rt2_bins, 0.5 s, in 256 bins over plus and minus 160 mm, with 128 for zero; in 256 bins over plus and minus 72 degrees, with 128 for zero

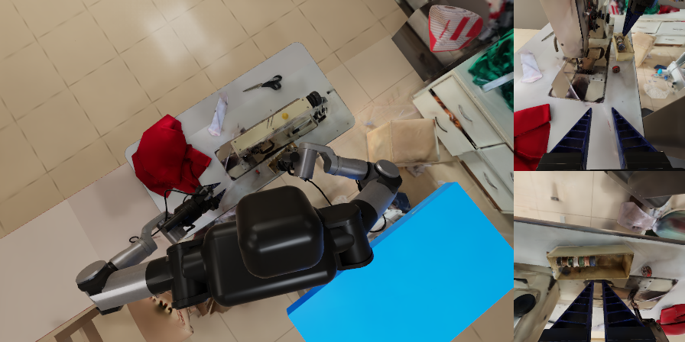R 282 -157 81, 15 9 -99, -51 86 0, 15. L 217 139 95, 42 -73 -53, -86 -50 0, 35. Camera 145 2 1131, 10 -3 -99, -22 -98 1

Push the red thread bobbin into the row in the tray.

0 111 200 115 127 128 128 169 128 128 128 128 128 128 169
